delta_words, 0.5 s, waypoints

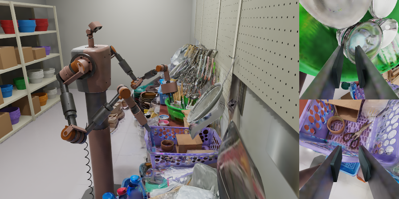R -9 605 1163, 48 87 14, 28 0 -96, 26. L 190 660 1769, 20 94 -28, 80 -32 -50, 16. Camera 819, 0 34 94, 100 0 0

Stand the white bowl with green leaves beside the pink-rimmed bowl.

R tipaway 0 open 1 L right 3 down 14 near 4 cw 1 open 1
